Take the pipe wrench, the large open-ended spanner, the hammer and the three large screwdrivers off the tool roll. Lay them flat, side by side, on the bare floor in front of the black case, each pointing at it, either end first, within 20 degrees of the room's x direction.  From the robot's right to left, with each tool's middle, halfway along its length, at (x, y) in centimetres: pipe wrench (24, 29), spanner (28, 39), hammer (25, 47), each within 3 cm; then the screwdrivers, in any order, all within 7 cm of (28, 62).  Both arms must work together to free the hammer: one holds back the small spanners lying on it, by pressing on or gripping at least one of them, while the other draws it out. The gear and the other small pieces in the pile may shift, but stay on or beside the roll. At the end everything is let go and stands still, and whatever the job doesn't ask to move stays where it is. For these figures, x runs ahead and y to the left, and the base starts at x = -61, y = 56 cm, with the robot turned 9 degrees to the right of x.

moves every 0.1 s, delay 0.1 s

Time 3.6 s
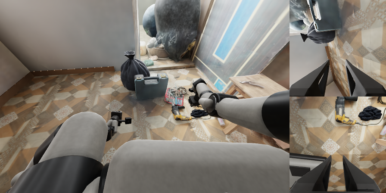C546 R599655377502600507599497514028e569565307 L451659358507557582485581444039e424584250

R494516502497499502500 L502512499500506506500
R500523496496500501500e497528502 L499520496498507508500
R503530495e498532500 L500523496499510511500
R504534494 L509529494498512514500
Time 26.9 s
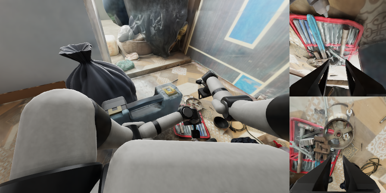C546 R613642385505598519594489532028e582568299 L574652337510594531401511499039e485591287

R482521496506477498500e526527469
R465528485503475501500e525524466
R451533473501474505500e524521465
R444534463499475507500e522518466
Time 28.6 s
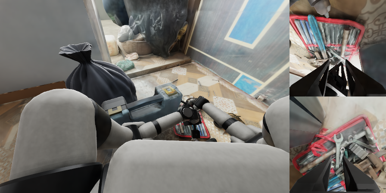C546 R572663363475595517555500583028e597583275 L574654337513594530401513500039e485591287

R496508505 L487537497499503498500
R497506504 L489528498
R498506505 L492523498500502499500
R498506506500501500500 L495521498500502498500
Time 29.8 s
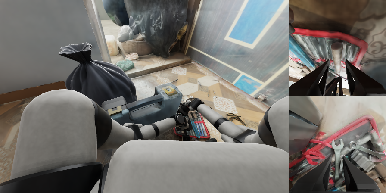C546 R569671366474595516556501583028e591585278 L570674338516594529401515505039e487590287

R499506504 L502507502
R499508503 L501508503
R499505503 L502506501
R499503502 L501503501
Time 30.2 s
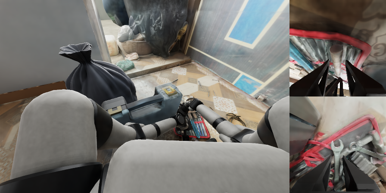C546 R569672366474595517556501583028e590585279 L570676339516594529401515505039e489590288

R499502501
R499502501
R500502501
R500502501
hold
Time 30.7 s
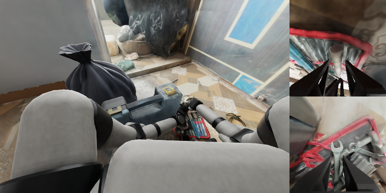C546 R569672367474595517556500583028e589585279 L570676339516594529401516505039e489590288

hold
hold
hold
L500501500500500500479
L500501500500500500479
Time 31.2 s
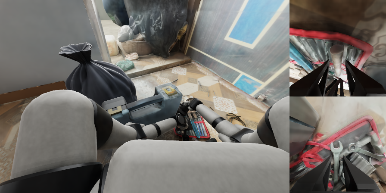C546 R569672367474595517556500583028e589585280 L570676339516594529401516505028e489590288

L500501500500500500491
hold
hold
hold
R500502499500501500479
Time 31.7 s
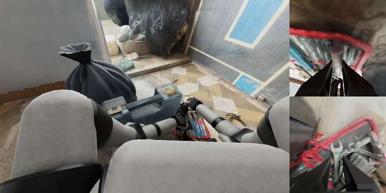C546 R569672367474595517556500583028e589585280 L570676339516594529401516505021e489590288

R500501500500500500479
R499501499500500500490
R499502498500500500494
R500501499500500500494
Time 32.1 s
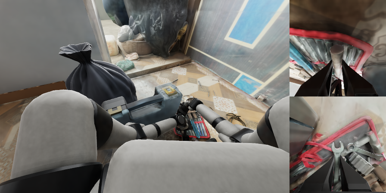C546 R569672367475595518557500582014e589586279 L570676339516594529401516505021e489590288

R500502499500500500494
R500500499500504500490
R500498499500507500490
R500497499499513500490
R499495501500517500490
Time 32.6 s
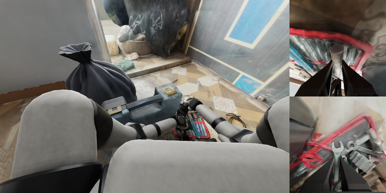C546 R571672366478596519565500576013e588587278 L570676339516594529401516505021e489590288

R496493503501518500490
R495492503500517500490
R498486505499514500490
R500479506500512500490
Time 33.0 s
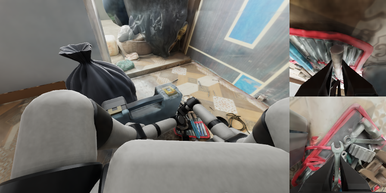C546 R571670365484596521581500559013e586590277 L570676339516594529401516505021e489590288

R502473509501508500490
R502475508500505500490
R503479506499504500490
R503481506500503500490
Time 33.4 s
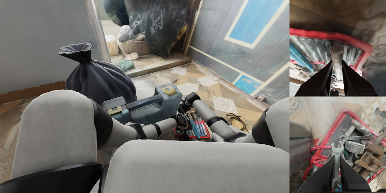C546 R572662367488597522586499550013e585590278 L570676339516594529401516505021e489590288

R502487505
R502490503500502500490
R502490502
R501488505500501500490
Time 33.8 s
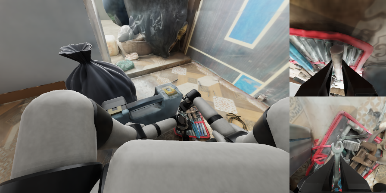C546 R573658368489597522588499548013e586588279 L570676339516594529401516505021e489590288

R502488505500501500490
R501489504499502501490
R501491502
R500493502
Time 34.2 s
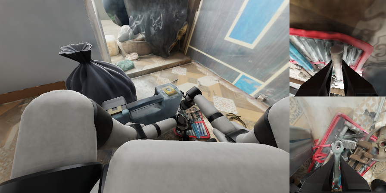C546 R573655368490597522589499546013e586587280 L570676339516594529401516505021e489590288

R500495502
R499496502
R499496502
R499497502
R499497502
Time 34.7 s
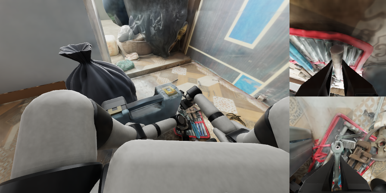C546 R573654368490597521589499546013e586587281 L570676339516594529401516505021e489590288

R500497502
hold
hold
hold
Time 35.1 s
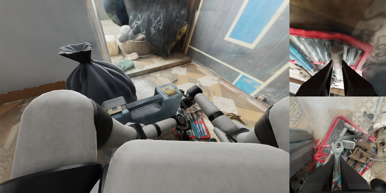C546 R573653369489597522589499546013e587587281 L570676339516594529401516505021e489590288

hold
R510500498500502499490
R521500497499503499490
R532500494498505499490
R536501492497506499490
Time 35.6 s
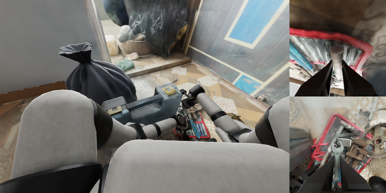C546 R580652368490597522590500543013e589586280 L570676339516594529401516505021e489590288

R537501492497506498490
R535503490497505499490
R535503489497505499490
R539504487497506498490
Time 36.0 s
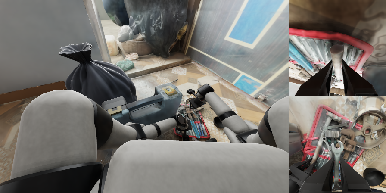C546 R596650365494598520594499535013e594584278 L570676339516594529401516505021e489590288

R523506489498503499490
R521508485498503499490
R525509480497504500490
R533508477497505499490
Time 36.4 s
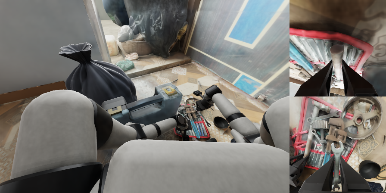C546 R605652360495598517596499530013e598583275 L570676339516594529401516505021e489590288

R521505485498503499490
R516506484499502500490
R518508478499503500490
R527510471498504499490
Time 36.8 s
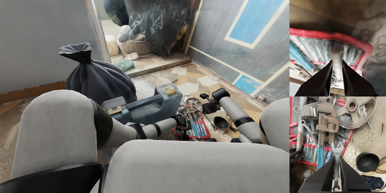C546 R614652353497599517597499525013e601583269 L570676339516594529401516505021e489590288

R516511478498502499490
R514509480498502500490
R518508478499503500490
R527508472498504499490
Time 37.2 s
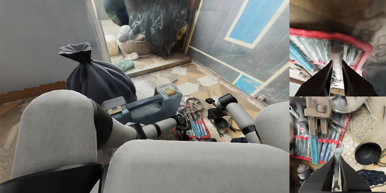C546 R621654344498599515598499519013e604584262 L570676339516594529401516505021e489590288

R516510478498502499490e508499485
R511517480498501500490
R518520481500501498490
R520518481499502498490
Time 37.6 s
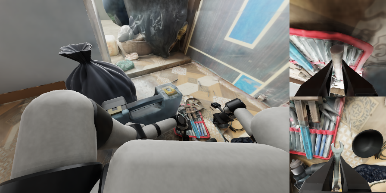C546 R628659336497599514599500517013e605585256 L570676339516594529401516505021e489590288

R513529481
R508536487
R504529491
R502525493
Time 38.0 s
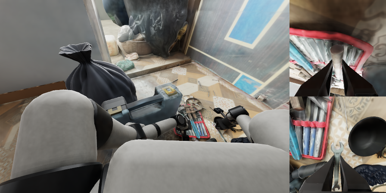C546 R631668331497599512599501515013e604587255 L570676339516594529401516505021e489590288

R502526496
R502524497
R500521500
R500515501
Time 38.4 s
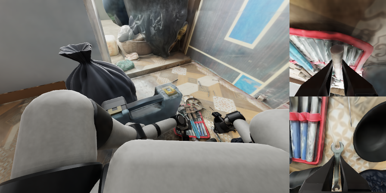C546 R631676330497599512599501515013e601589256 L570676339516594529401516505021e489590288

R501511501
R501507500500500498514
R501505500500500498513
R501504499500500498511
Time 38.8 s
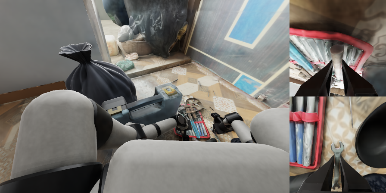C546 R631678330497599512599501515024e600590257 L570676339516594529401516505021e489590288

R501504499
R501504499
R501505498
R500493499
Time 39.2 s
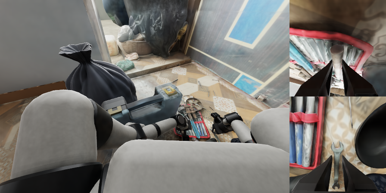C546 R631678330498599513599500515025e601590257 L570676339516594529401516505021e489590288

R500482500
R499469502
R501461501
R500465501
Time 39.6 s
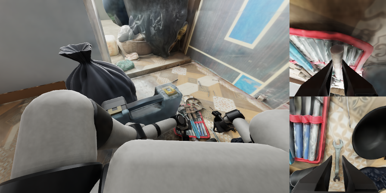C546 R631665332500599513599498515025e604587254 L570676339516594529401516505021e489590288

R500473500
R498489496
R497498497
R497502497
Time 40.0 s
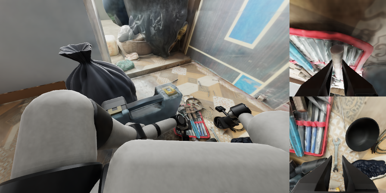C546 R632660332501599513599497515025e606585253 L570676339516594529401516505021e489590288

R497501498
R497500499
R497500500
hold
